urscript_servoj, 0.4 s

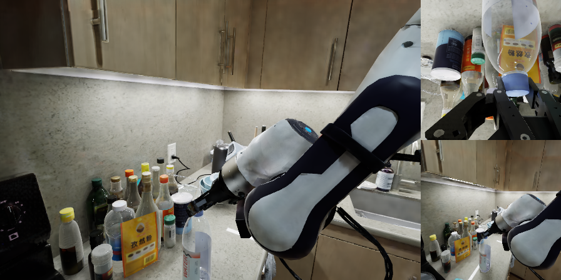R joints 15 29 3 -120 3 195 -2, 711 215 247, 67 21 -71, -29 96 0, 30. Camera 293 457 543, 81 -54 -22, -55 -83 4
servoj([0.2581, 0.5117, 0.0467, -2.0937, 0.0523, 3.4103, -0.0406])
rq_move(168)

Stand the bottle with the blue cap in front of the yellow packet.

servoj([0.2612, 0.5062, 0.0449, -2.0966, 0.0534, 3.4082, -0.0385])
rq_move(88)
